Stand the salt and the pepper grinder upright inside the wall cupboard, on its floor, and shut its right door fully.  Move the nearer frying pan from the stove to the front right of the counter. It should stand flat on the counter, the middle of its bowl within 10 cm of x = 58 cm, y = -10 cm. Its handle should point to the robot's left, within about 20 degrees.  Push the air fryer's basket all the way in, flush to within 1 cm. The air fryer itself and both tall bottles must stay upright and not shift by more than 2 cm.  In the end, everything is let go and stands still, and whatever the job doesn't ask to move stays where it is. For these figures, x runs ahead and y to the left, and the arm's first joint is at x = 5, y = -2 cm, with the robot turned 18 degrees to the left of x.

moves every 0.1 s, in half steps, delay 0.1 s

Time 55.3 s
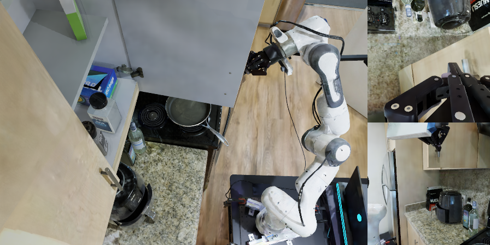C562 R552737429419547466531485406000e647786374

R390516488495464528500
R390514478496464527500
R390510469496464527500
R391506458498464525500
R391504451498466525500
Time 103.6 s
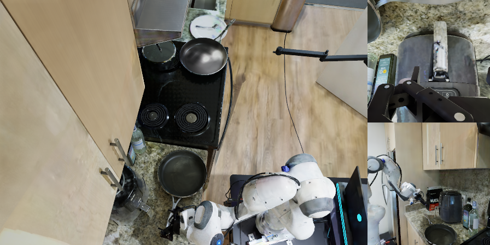C562 R476853308438571534452501412087e607746319

done
